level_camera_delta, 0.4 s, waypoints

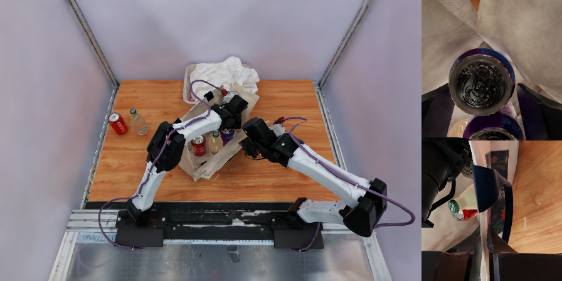R 110 765 429, -14 74 66, 57 60 -56, 5. L 57 887 606, 4 75 66, 100 2 -8, 74. Camera 970, -1 87 50, 100 2 0

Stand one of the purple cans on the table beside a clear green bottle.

R501500501500501500495 L498497510500498497450
